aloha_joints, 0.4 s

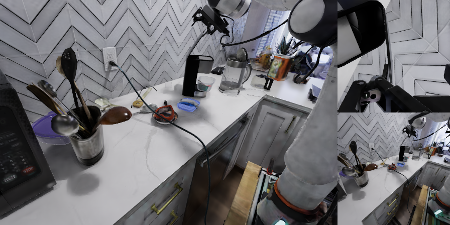R joints -25 6 -13 -90 21 142 24, 636 -429 406, 68 -26 -68, 72 41 56, 80. Camera 167 512 476, 47 -72 -52, -81 -58 7
[-0.437, 0.112, -0.221, -1.570, 0.368, 2.475, 0.411, 0.92]

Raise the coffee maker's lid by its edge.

[-0.363, 0.306, -0.227, -1.272, 0.226, 2.384, 0.618, 0.91]
